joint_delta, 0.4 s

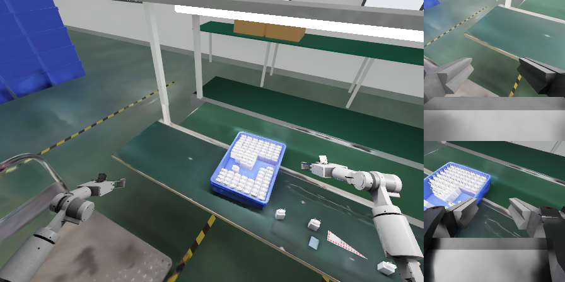R joints 106 -84 -65 -83 12 52 -7, 738 -463 224, 76 -2 -65, -1 -100 3, 55. L joints 79 96 -97 -81 12 43 -17, 689 473 161, 74 -1 -67, -1 -100 0, 74. Torso joints 176. Base. Camera 105 -1 956, 74 1 -68, 1 -100 0

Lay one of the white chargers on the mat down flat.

R378479516396521461517503 B500500502
